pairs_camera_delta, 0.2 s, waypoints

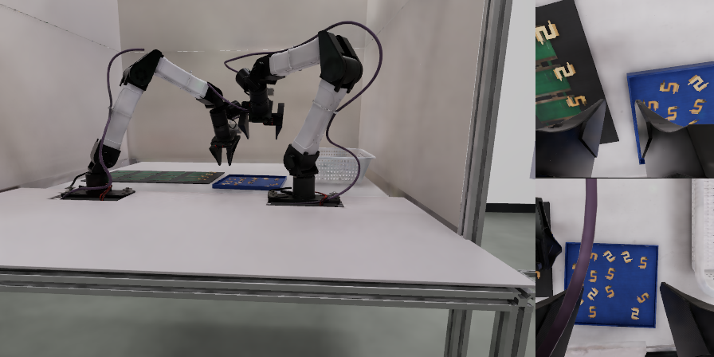R -20 -154 1114, 8 50 86, 99 4 -12, 94. L -163 -66 1222, 14 81 57, 96 4 -29, 39. Camera 226, 0 -98 -18

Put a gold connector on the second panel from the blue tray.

R: position x=+37 y=-20 z=-4 rotation rx=+4.3 ry=+0.9 rz=-2.0 grip=-1 | L: position x=+25 y=+11 z=-7 rotation rx=-0.7 ry=-0.3 rz=+1.5 grip=-1
